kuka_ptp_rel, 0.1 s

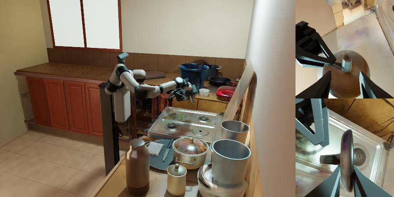R joints -58 29 -43 -93 9 17 -65, 582 54 223, 9 67 -73, 91 24 33, 17. L joints 5 46 1 -128 -65 -31 -2, 535 101 187, 66 -75 0, 27 24 -93, 40. Torso joints 710. Base. Camera 656 -1642 807, -23 91 -34, 97 24 0

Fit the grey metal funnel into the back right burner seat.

R: GRIP(0.0)
L: PTP_REL {A1 1.47, A2 0.70, A3 1.02, A4 -0.58, A5 3.71, A6 0.00, A7 -0.84}
L: GRIP(40.8)
